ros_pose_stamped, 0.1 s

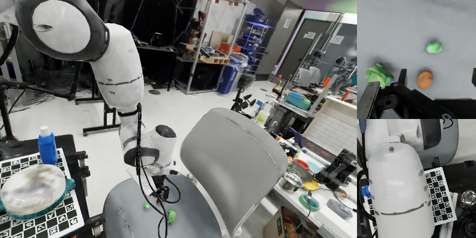R 588 5 -7, 1 1 -100, -25 97 0, 89. Camera 312 -400 657, 54 69 -49, 84 -50 22
pose: {position: {x: 0.5883, y: 0.0046, z: -0.0072}, orientation: {x: -0.124, y: 0.992, z: 0.003, w: 0.008}}
gripper: {position: 0.0888}

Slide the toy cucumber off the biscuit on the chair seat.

pose: {position: {x: 0.5776, y: 0.0019, z: 0.0093}, orientation: {x: -0.124, y: 0.992, z: 0.000, w: 0.000}}
gripper: {position: 0.0886}
